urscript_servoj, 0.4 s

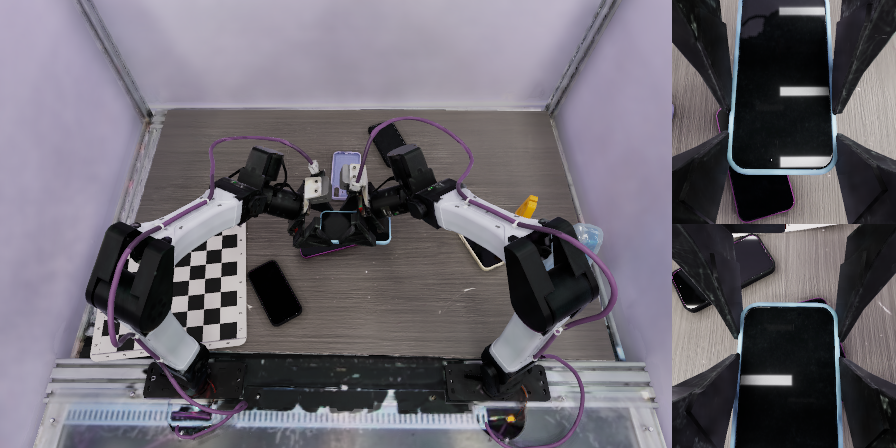R joints 30 96 63 -11 -51 -37, 293 1 142, 0 90 -43, 100 0 -2, 75. L joints -25 94 62 -18 54 44, 294 32 136, -1 -89 -45, -100 0 1, 75. Camera -175 -8 956, 50 3 -87, 1 -100 -2
servoj([0.5176, 1.6704, 1.0954, -0.1994, -0.8986, -0.6414]) # right
rq_move(42) # right
servoj([-0.4365, 1.6476, 1.0766, -0.3161, 0.9418, 0.7688]) # left
rq_move(42) # left

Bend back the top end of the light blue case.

servoj([0.4864, 1.6611, 0.9865, 0.0303, -0.9799, -0.5402]) # right
rq_move(156) # right
servoj([-0.4019, 1.6489, 0.9667, -0.0968, 1.0372, 0.6950]) # left
rq_move(158) # left
